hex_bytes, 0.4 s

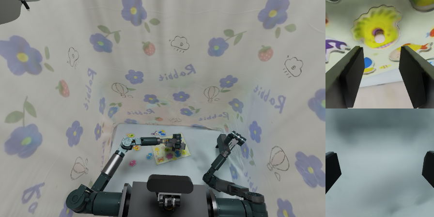R 449 1174 474, -6 100 -4, -4 -4 -100, 80. L 92 1201 557, -4 88 47, -98 -12 13, 34. Camera 1251, 0 79 62, 100 0 0

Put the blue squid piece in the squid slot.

80080080080080080000582595A652800800800934
